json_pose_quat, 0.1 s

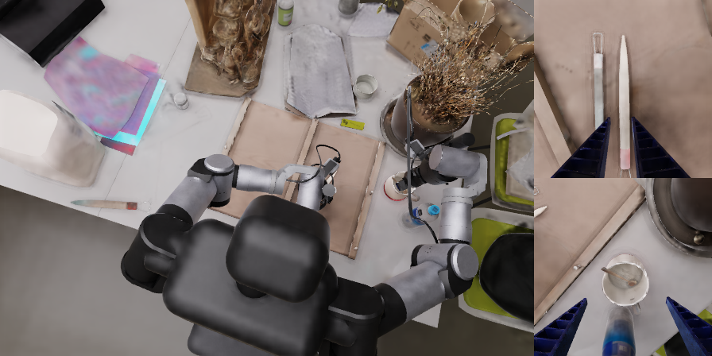R 476 -366 144, 14 13 -98, 70 -71 0, 102. L 363 -97 44, 30 -16 -94, -33 -94 5, 28. Camera 15 -22 1318, 25 8 -96, 33 -94 0
{"right": {"position": [0.476, -0.366, 0.144], "rotation": [0.035, -0.920, -0.379, -0.089], "gripper": 0.102}, "left": {"position": [0.363, -0.097, 0.044], "rotation": [0.053, 0.972, -0.160, 0.165], "gripper": 0.028}}

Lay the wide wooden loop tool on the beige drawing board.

{"right": {"gripper": 0.103}, "left": {"position": [0.360, -0.090, 0.067], "rotation": [0.054, 0.970, -0.166, 0.168], "gripper": 0.029}}
